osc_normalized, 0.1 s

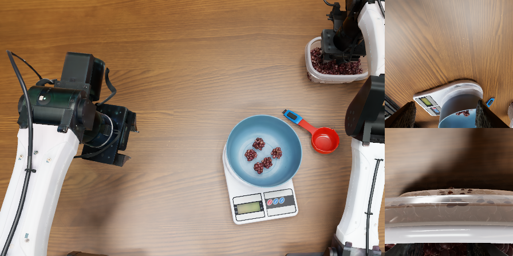R 506 -325 39, 1 3 -100, -6 -100 -3, 32. L 250 167 209, 8 -29 -95, 96 -25 15, 48. Camera 33 42 912, 33 0 -95, -4 -100 -1

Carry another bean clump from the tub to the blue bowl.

[0.000, 0.000, 0.000, 0.000, 0.000, 0.000, 0.28, 0.000, 0.000, 0.000, 0.000, 0.000, 0.000, -0.08]
